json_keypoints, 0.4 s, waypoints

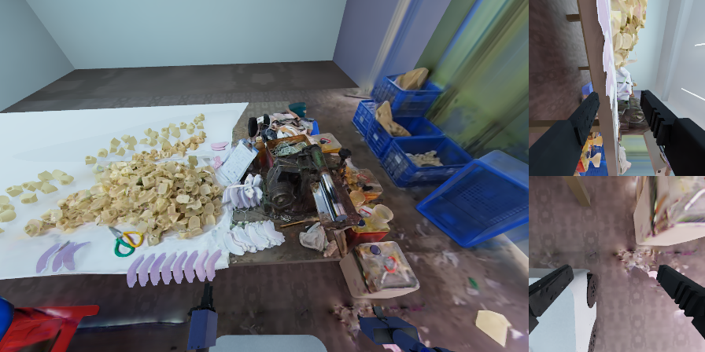R 344 -419 -191, 36 1 -93, 1 -100 0, 82. L 412 201 15, 100 8 0, 0 0 100, 40. Base. Camera 293 1 738, 66 1 -75, 0 -100 -1
{"right": {"points": [300.5, -420.3, -79.4, 343.2, -368.4, -191.1, 344.4, -470.4, -191.5]}, "left": {"points": [292.9, 191.2, 15.5, 412.5, 201.1, 45.3, 412.5, 201.1, -14.3]}, "base": [0.0, 0.0, 0.000]}

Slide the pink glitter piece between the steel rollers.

{"left": {"points": [307.1, 194.1, 5.8, 426.8, 203.9, 27.9, 426.7, 203.9, -16.6]}, "base": [-0.2, 0.0, 0.000]}
